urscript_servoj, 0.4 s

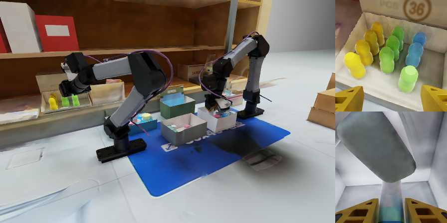R joints 89 95 62 -58 13 -86, 42 -120 77, 22 0 -97, 8 100 2, 21. L joints 34 47 35 -14 11 5, 271 544 222, 84 33 -44, 37 -93 1, 51. Camera -624 524 449, 81 -44 -39, -48 -88 0
servoj([1.5545, 1.6511, 1.0894, -1.0037, 0.2242, -1.5070]) # right
rq_move(199) # right
servoj([0.5905, 0.8234, 0.6055, -0.2411, 0.1893, 0.0830]) # left
rq_move(115) # left

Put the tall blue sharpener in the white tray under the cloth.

servoj([1.5516, 1.6828, 1.0914, -1.0001, 0.2200, -1.5283]) # right
rq_move(204) # right
servoj([0.5905, 0.8234, 0.6055, -0.2423, 0.1893, 0.0830]) # left
rq_move(114) # left
